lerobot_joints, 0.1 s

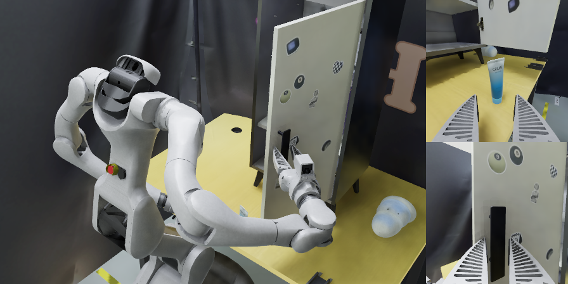R joints -156 -37 62 -111 77 22 78, 248 -369 522, 65 76 0, 76 -65 0, 45. L joints 85 38 58 -94 -9 -18 6, 271 -120 69, 55 -78 -32, -82 -57 0, 76. Camera -846 -997 1404, 63 53 -56, 64 -77 0
{"right_j1.pos": -155.5, "right_j2.pos": -37.3, "right_j3.pos": 62.4, "right_j4.pos": -111.0, "right_j5.pos": 77.2, "right_j6.pos": 21.8, "right_j7.pos": 77.8, "right_grip.pos": 37, "left_j1.pos": 84.5, "left_j2.pos": 38.4, "left_j3.pos": 58.4, "left_j4.pos": -93.7, "left_j5.pos": -9.4, "left_j6.pos": -17.7, "left_j7.pos": 5.7, "left_grip.pos": 63}

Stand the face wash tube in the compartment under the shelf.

{"right_j1.pos": -155.5, "right_j2.pos": -37.3, "right_j3.pos": 62.4, "right_j4.pos": -111.0, "right_j5.pos": 77.2, "right_j6.pos": 21.8, "right_j7.pos": 77.8, "right_grip.pos": 39, "left_j1.pos": 84.5, "left_j2.pos": 38.3, "left_j3.pos": 58.5, "left_j4.pos": -93.6, "left_j5.pos": -9.4, "left_j6.pos": -17.9, "left_j7.pos": 5.5, "left_grip.pos": 65}
